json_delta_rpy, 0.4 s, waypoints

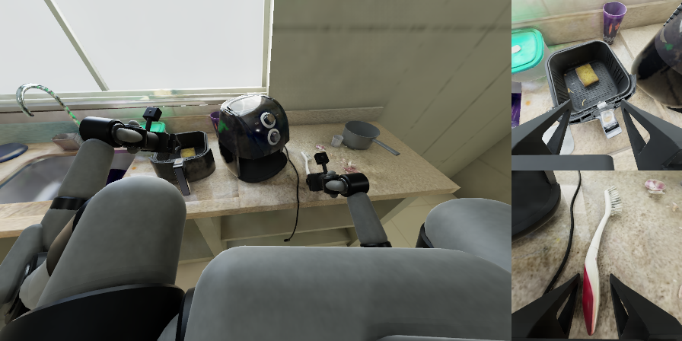R 519 -184 14, 68 13 -72, 18 -98 0, 46. L 554 393 168, 73 -11 -68, -13 -99 2, 79. Base. Camera 62 62 537, 70 0 -71, 1 -100 1

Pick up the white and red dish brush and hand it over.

{"right": {"position": {"x": -0.3, "y": 0.5, "z": -0.2}, "rotation": {"roll": 0.1, "pitch": 0.1, "yaw": -0.1}, "grip": 0.01}, "left": {"position": {"x": 1.7, "y": -2.8, "z": 3.8}, "rotation": {"roll": -0.1, "pitch": -0.7, "yaw": -1.1}, "grip": 0.89}}
